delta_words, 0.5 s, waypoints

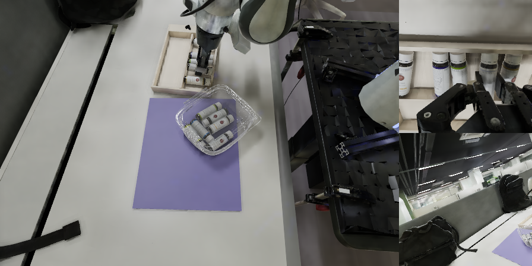R -1 535 498, -18 98 2, -13 0 -99, 24. Camera 566, 0 89 45, 100 0 0

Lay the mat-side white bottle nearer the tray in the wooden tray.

R down 4 away 2 tipnear 1 cw 1 tipright 3 close 24
